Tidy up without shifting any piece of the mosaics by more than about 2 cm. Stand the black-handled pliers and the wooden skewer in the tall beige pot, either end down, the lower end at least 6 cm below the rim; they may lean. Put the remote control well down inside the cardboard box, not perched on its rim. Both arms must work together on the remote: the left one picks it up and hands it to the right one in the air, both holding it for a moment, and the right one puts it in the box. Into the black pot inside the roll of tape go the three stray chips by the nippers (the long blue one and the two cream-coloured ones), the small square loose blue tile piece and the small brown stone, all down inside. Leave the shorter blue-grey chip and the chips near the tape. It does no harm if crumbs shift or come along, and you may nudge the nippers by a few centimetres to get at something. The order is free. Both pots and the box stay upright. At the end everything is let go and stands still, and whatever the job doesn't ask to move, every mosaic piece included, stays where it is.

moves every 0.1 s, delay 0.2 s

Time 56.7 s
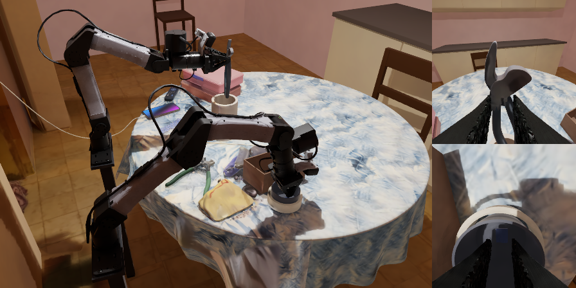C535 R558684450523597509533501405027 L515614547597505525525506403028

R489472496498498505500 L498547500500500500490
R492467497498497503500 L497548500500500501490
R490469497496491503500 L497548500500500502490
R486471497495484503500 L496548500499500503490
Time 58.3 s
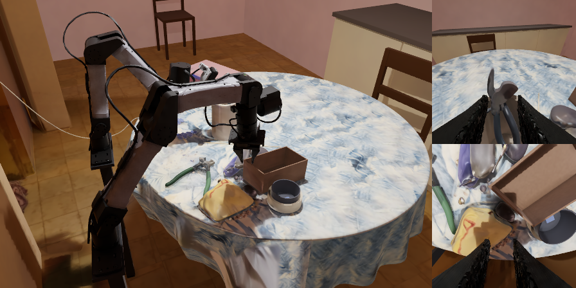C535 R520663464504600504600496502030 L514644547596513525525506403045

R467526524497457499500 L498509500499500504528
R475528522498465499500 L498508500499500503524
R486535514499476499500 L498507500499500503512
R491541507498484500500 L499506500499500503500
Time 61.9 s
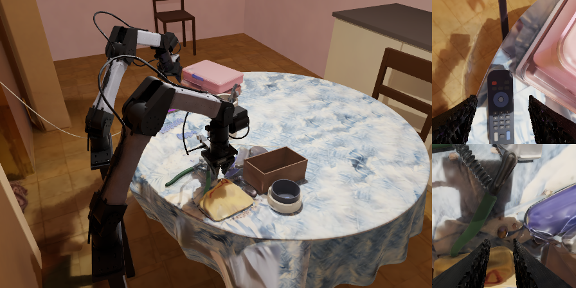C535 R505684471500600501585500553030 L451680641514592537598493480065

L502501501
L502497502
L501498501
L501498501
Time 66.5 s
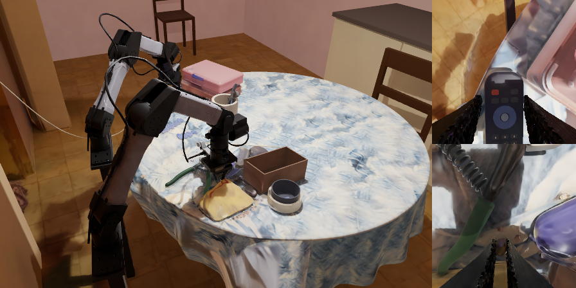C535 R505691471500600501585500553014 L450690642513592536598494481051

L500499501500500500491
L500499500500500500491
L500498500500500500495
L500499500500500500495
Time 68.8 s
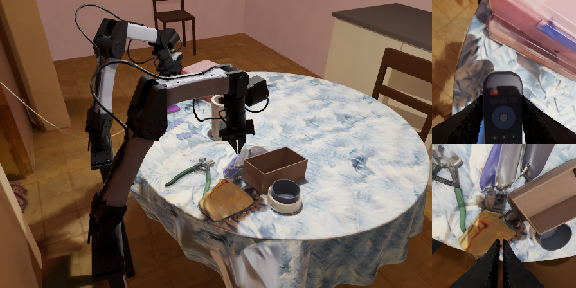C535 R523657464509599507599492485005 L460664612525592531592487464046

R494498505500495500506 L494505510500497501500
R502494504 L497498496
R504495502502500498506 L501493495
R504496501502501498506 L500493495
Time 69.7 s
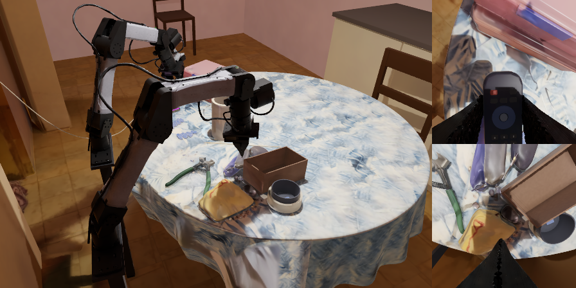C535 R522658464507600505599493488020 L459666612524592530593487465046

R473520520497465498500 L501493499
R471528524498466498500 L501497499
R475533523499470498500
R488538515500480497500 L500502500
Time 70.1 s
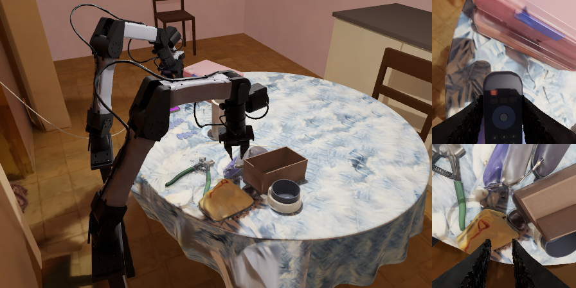C535 R514664467504600503599496514028 L459664612525591532592487464046

R497542509501487497500 L501502500
R499538505501492498500
R499535503501494499500
R499524504501496499500
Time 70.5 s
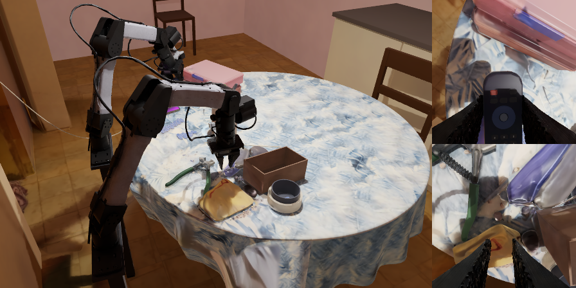C535 R510676469502600501596498528028 L459664612525591532592487464046

R499518504500496500500
R499513504500497500500
R498512503500497500500
R497512503499497501500
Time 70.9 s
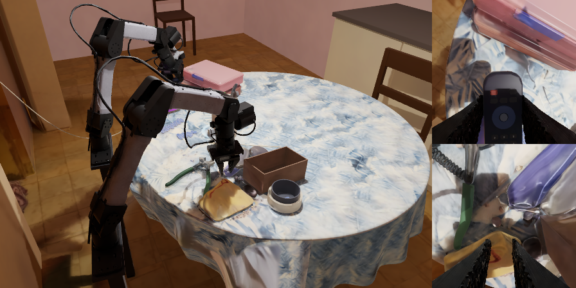C535 R510679469503600502596496529028 L459664612525591532592487464046

R496512502499497501500
R495512501499497501500
R496511500
R498508500
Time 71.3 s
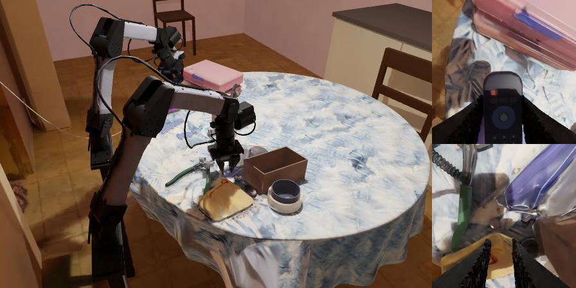C535 R510681470503600503595496531028 L459664612525591531592487464046

R500504500
R500502500
hold
hold
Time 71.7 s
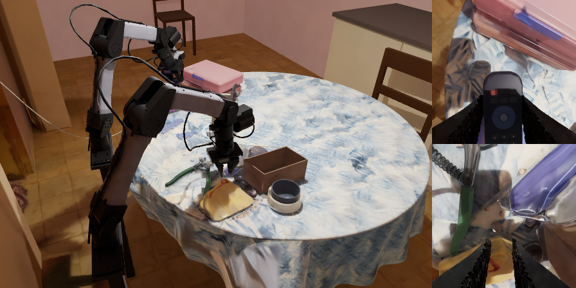C535 R510682470503600503595496532028 L459664612525591531592487464046

R496506500499500502500
R493511500498500503500
R493515500498500503500
R495517500
R497516499
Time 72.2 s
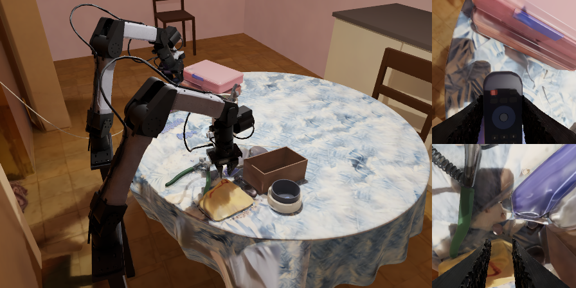C535 R508685470501600501594499533028 L459664612525591531592487464046

R499516499
R499513499
R500510500500502500500
R501505501
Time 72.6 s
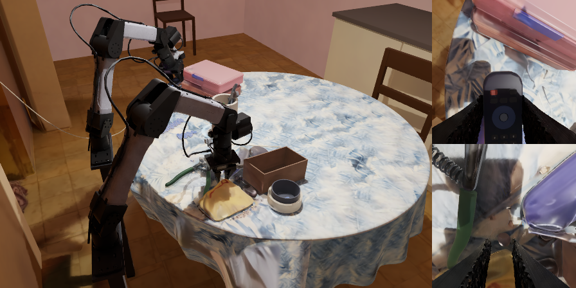C535 R507690469500600500594500533028 L459664612525591531592487464046

R501502501
hold
hold
hold
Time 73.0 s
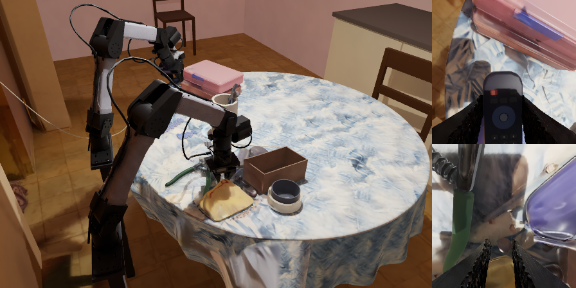C535 R507691469500600500594500533028 L459664612525591531592487464046

hold
R500500501500501500495
R500500501500501500495
R500500500500501500491
R500500500500501500491
R500500500500501500491
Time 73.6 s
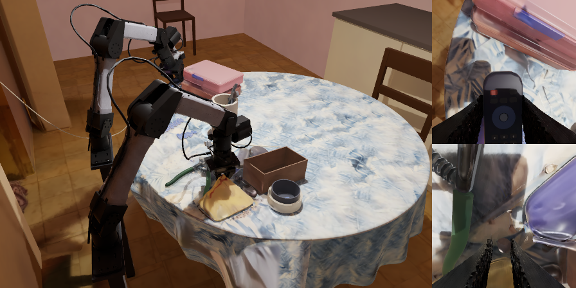C535 R507691469500600500594500533019 L459664612525592531592487464046

R500500500500501500492
R500500500500501500493
R501500500500501500493
R501500500500501500495
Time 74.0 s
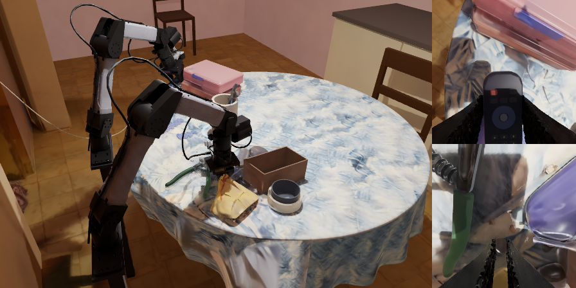C535 R507691469500600500594500533015 L459664612525592531592487464046

R500500500500501500506
hold
hold
hold
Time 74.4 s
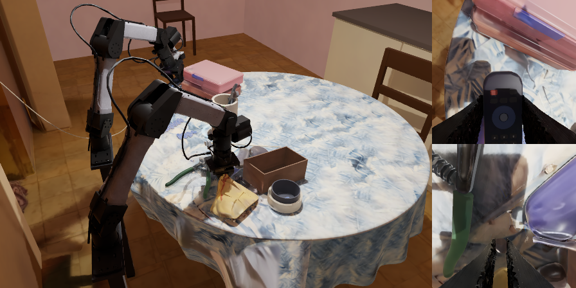C535 R507691469500600500595500532015 L459664612525592531592487464046

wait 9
R501500500500505500500
R501500500500510500500
R501500500501513500500
R501499500501514500500
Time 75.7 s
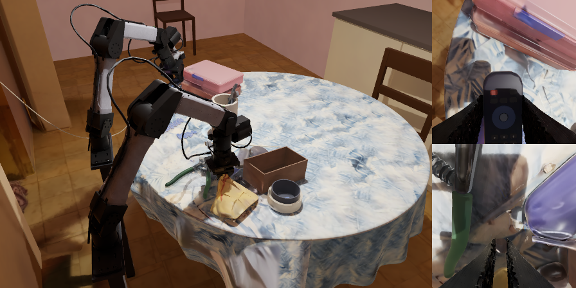C535 R507691469500600500596500529015 L459664612525592531592487464046

R500499500500515500500
R500499500500515500500
R500499500500513500500
R500499500500511500500
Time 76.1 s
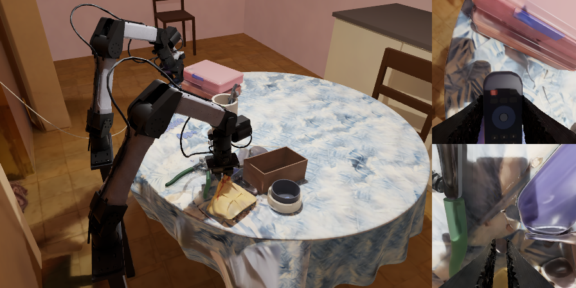C535 R507691469500600500599500516015 L459664612525592531592487464046

R500499500500507500500
R500499500500504500500
hold
hold
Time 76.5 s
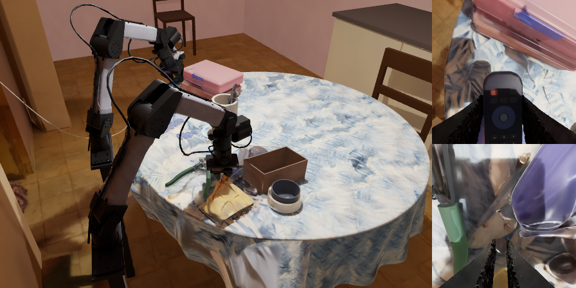C535 R507691469500600500600500508015 L459664612525592531592487464046

hold
hold
hold
hold
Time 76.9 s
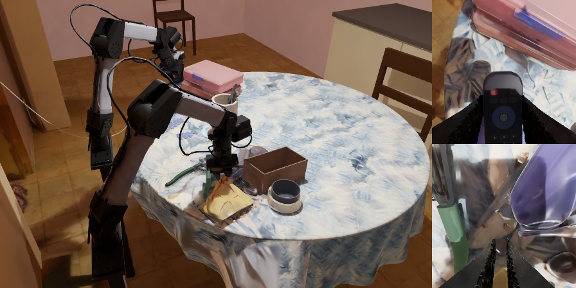C535 R507691469500600500600500506015 L459664612525592531592487464046

R500499500500500500514
R500499500500500500512
R500499500500500500506
hold
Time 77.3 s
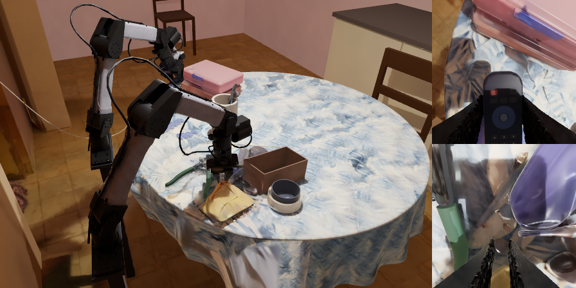C535 R507691469500600500600500506026 L459664612525592531592487464046

hold
hold
hold
hold
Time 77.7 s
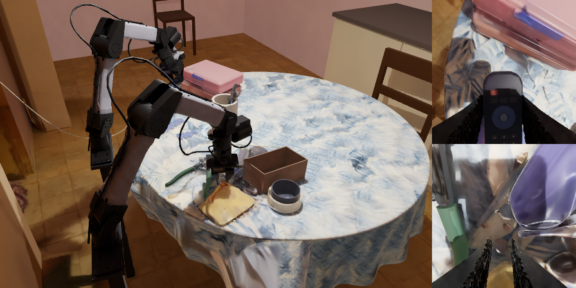C535 R507691469500600500600500506026 L459664612525592531592487464046

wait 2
R499499496496501501500
R497498493491501501500
R497498493488501501500
R497497493486500500500
R497497493486500500500
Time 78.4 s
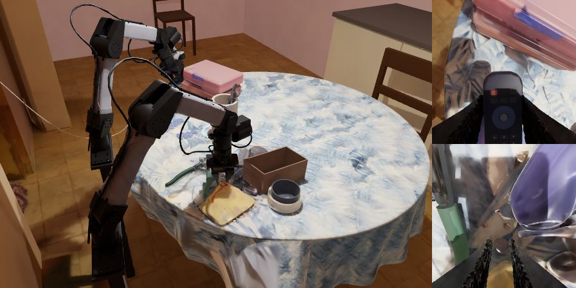C535 R507691469499600496600501506026 L459664612525592531592487464046

R498497492485501500500
R498498492485501500500
R499498493485501499500
R499499494487500499500
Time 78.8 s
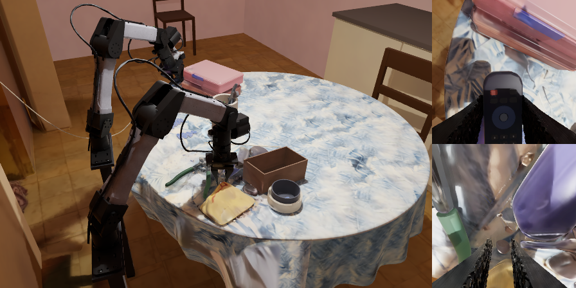C535 R507691470500599483600501506026 L459664612525592531592487464046

R500500497489500499500
R500500496492500500500
R499500495495500500500
R499500494496500500500
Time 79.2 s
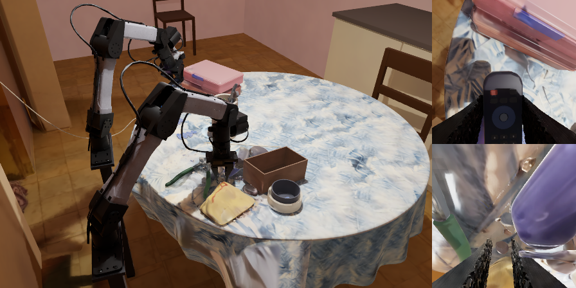C535 R507691471501597476600501506026 L459664612525592531592487464046

R499500494496500500500
R499500494496500500500
R499500494496500500500
R499500494497500500500
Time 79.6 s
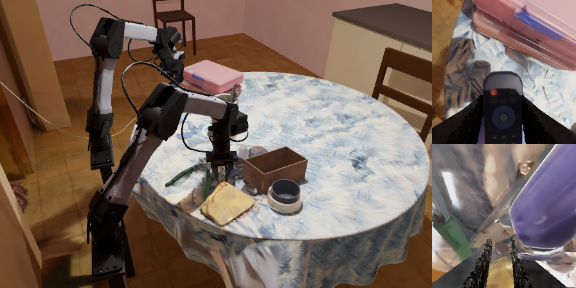C535 R507691470501597475600500506026 L459664612525592531592487464046

R499500496
R499500497
R499501498
hold
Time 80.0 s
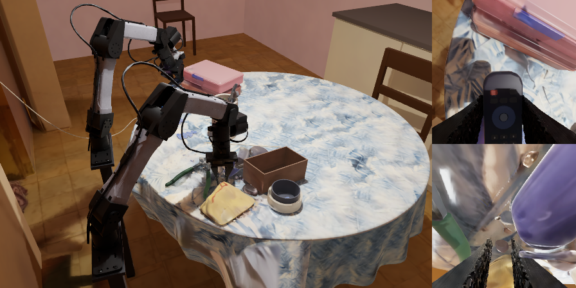C535 R507691469501596473600500506026 L459664612525592531592487464046

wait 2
R500500499500500501495
R499500499500500501495
R499500500500500501491
R500501500500500500491
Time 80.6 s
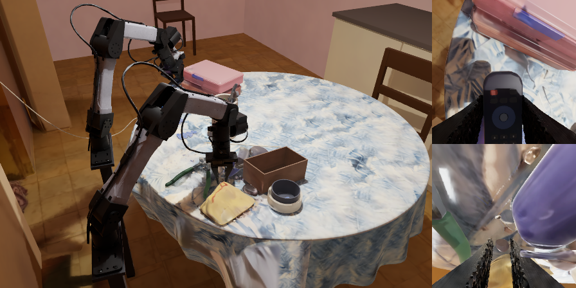C535 R507691469501596473600501506020 L459664612525592531592487464046

R500500500500500500491
R500500500500500500493
R500500500500500500495
R500500500500500500495
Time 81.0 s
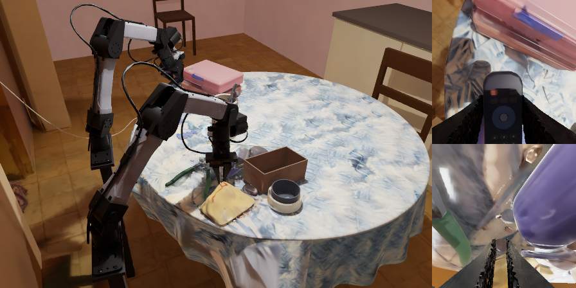C535 R507691469501596473600501506015 L459664612525592531592487464046

R500500500500500500506
hold
hold
hold
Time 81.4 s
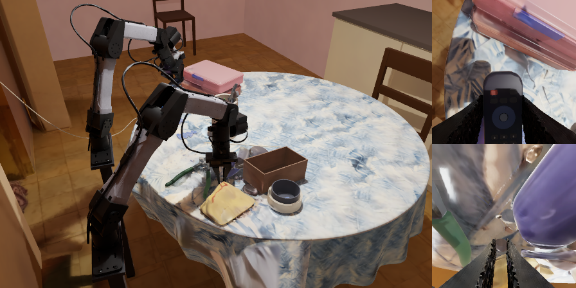C535 R507691469501596473600501506015 L459664612525592531592487464046

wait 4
R494487495498500503500 L505495489499502497500
R489473490496501505500 L511490477498504495500
R494451493499505503500 L517481459497508492500
R502433499504509498500 L520471443497511489500
R515429500510518492500 L525461432498514486500
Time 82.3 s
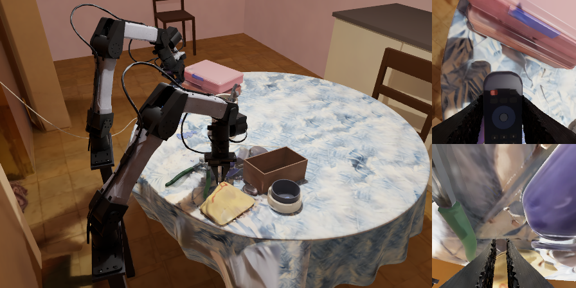C535 R505685468497595469600504504015 L463664606529592527590483460046

R522430497513526489500 L529456427499516484500
R535438488517536487500 L533461422498518483500
R546443484520542485500 L534467419497520484500
R552455480522546484500 L534471419496521483500
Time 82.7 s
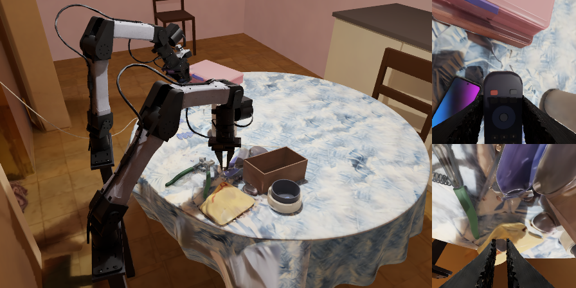C535 R513672468501597476599496485015 L473653587545587522580473446046

R556464480523548483500 L534471419495521482500
R560476482524548484500 L533472419493521482500
R568482487525548481500 L532473418492521482500
R575494489525545481500 L531477417489521484500
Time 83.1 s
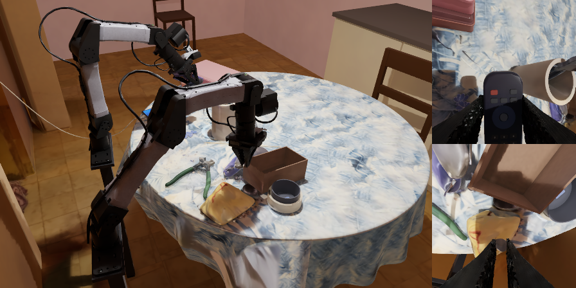C535 R531663456507599491575489435015 L486645558562579504557458429046

R577508488524542483500 L529481417487521485500
R568523492520533486500 L526488419484520488500
R559528496516525488500 L524493422483519491500
R546524506513514488500 L520499429482516495500
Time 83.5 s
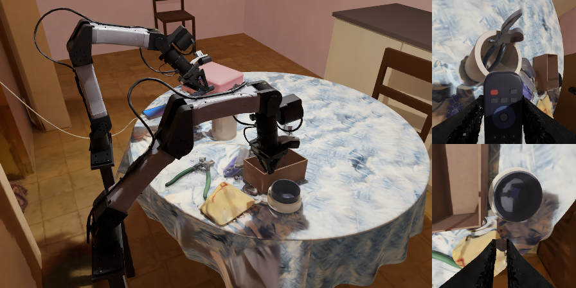C535 R547667448514599500545494411015 L496641535568571483537446424046

R537522511510507489500 L519507434482515498500
R527522514508503491500 L515512447484511501500
R523524512507501493500 L511512457486509502500
R516525510506501495500 L507509464488507502500
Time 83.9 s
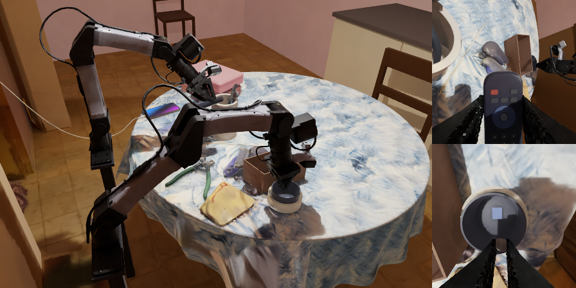C535 R555677447519598503533497406015 L503643512564565460523434429046

R512523508505500496500 L506508466489507502500
R512513508505500495500 L505508470490506502500
R515504508505500493500 L504509472491506502500
R516499509505500493500 L502505480493505501500
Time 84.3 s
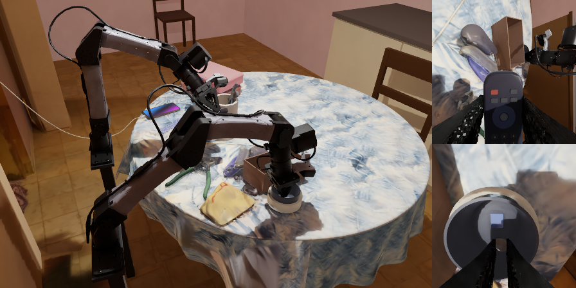C535 R554684447517599503532498405015 L505647503559564451522429433046

R514498508505500493500 L500501488495503500500
R513497508505500494500 L499498494497502499500
R513497508505500494500 L499497496497502499500
R512495507504500494500 L499498496497502499500
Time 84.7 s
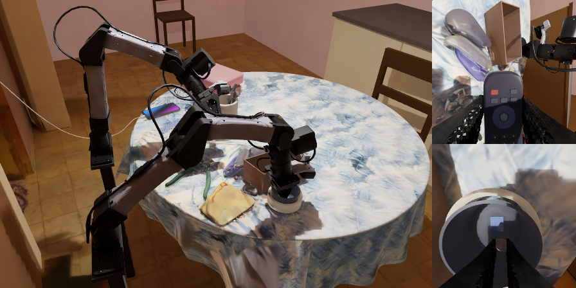C535 R555685447518598504532498405015 L505648499557563448521427435046

R510496505503500495500 L499498496497502499500
R507497503502500497500 L499498497
R504496501 L499500498
R502496501
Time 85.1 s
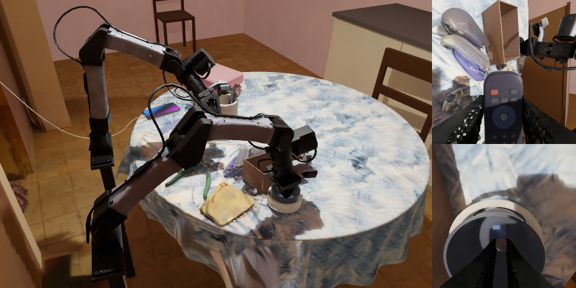C535 R557685449521597507532500405015 L506647498557562446520426436046

R501496500 L498502500
R501497500 L498503500
R501497500 L498503501
R501497500 L499502501
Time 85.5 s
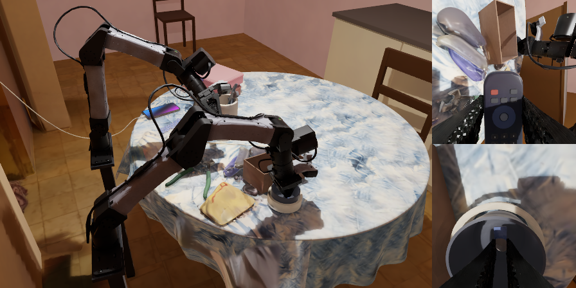C535 R557685449522597507532500405015 L505647498557561445519425437046

R501497500
R501497500
R501497500
R501497500
R501497500
R501497500
R501497500
R501497500
hold
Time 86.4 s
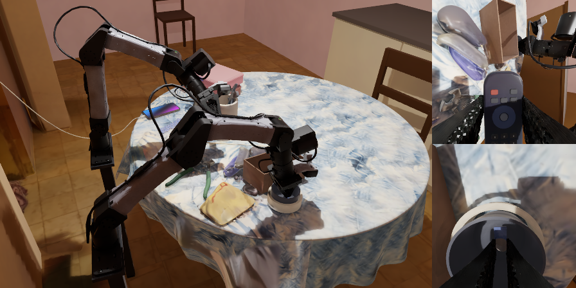C535 R558685449522597508532500405015 L505647498557561445519425437046

hold
R498501499
R498501499
R498501499500500501514
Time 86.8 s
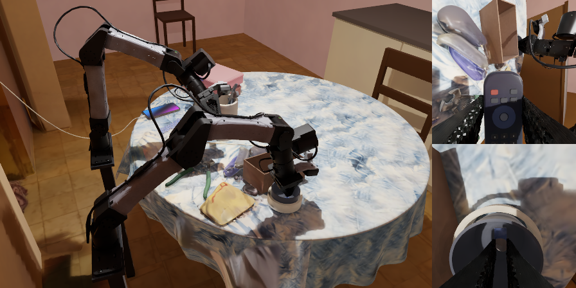C535 R558684449523597508532500405015 L505647498557561445519425437046

R498501499500500501511
R498501500500500501505
R498501500
R498501500
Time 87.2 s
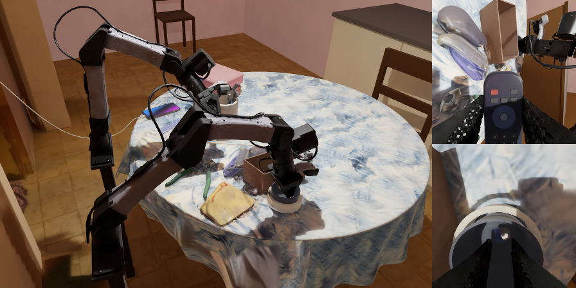C535 R558684449523597508532500405025 L505647498557561445519425437046

hold
hold
hold
R493492498499500503500
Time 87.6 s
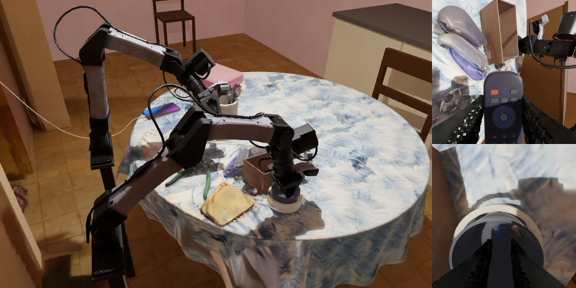C535 R558684449523597508532500405025 L505647498557561445519425437046

R488483497498500505500
R490472498499501504500
R495467499
R496464499503505501500
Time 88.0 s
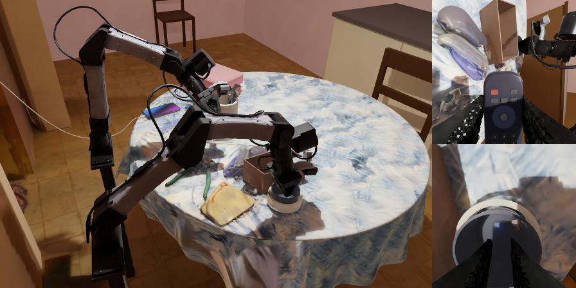C535 R557678449521598507532500405025 L505647498557561445519425437046

R494465498506507501500
R479469498509511505500
R468462498512513507500
R453449507516514506516
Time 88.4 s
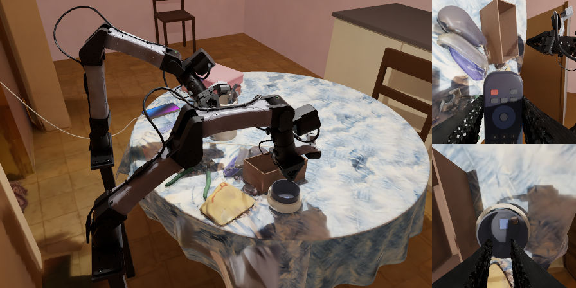C535 R556669450522597511528504404025 L505647498557561445519425437046

R443440518519513504516
R434442530522511502508
R433448539524509501500
R432455548527505499500
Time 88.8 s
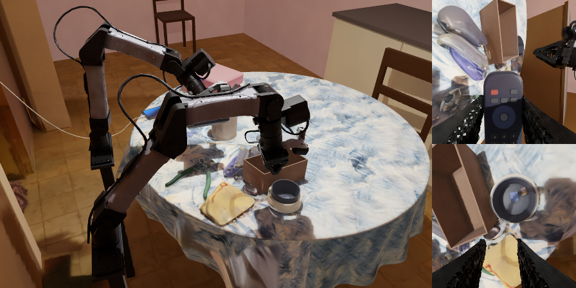C535 R535652452515596524513522403040 L505647498557561445519425437046

R435458549530504497500
R436460547532502495500
R437459547533500493500
R442462547532496492500
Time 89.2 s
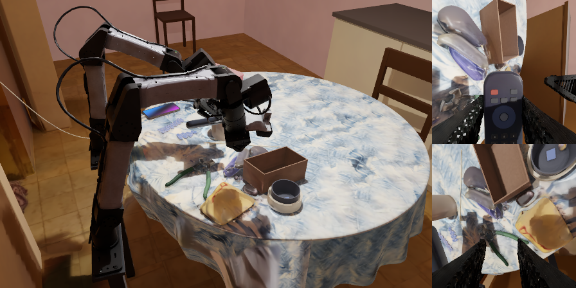C535 R513643462514589543509542410040 L505647498557561445519425437046

R446467546531494492500
R464479543525495493500
R478489540520496494500
R496500539515498494500
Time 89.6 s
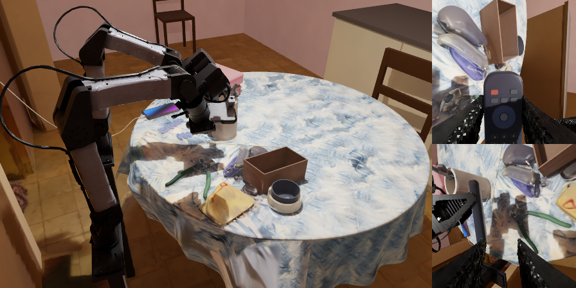C535 R491636473514575565515563424040 L505647498557561445519425437046

R505509538511499495500
R509512538508500495500
R513516539506500496500
R511523535503500497500
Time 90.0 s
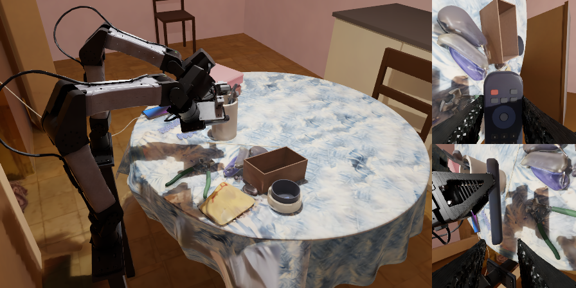C535 R487639485512569572518570430040 L505647498557561445519425437046

R509525529502501497500
R508516519502501497500
R509507512502502496500
R511502508503502495500
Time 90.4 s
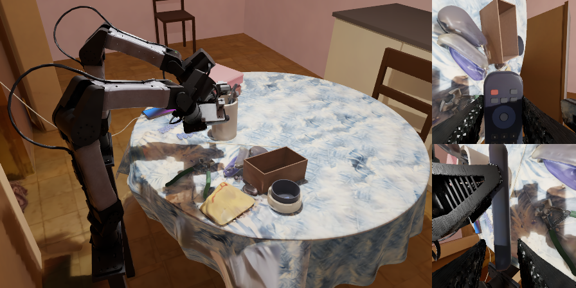C535 R487646492509569572517570431040 L505647498557561445519425437046

R510501507502502495500
R509502506502501495495
R508503505502501496495
R506503505501501496491
